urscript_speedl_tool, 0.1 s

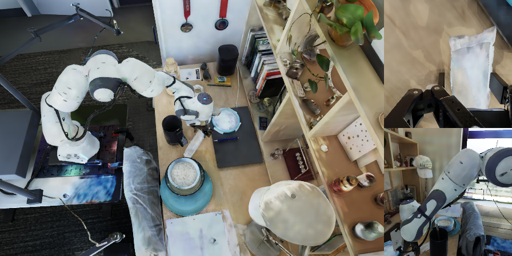R 42 1264 615, -3 100 -1, 83 2 -55, 60. Camera 1273, 0 89 46, 100 0 0

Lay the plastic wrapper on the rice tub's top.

speedl(in_tool([-0.002, 0.000, 0.009, -0.04, 0.00, -0.01]), a=5)
rq_move(81)
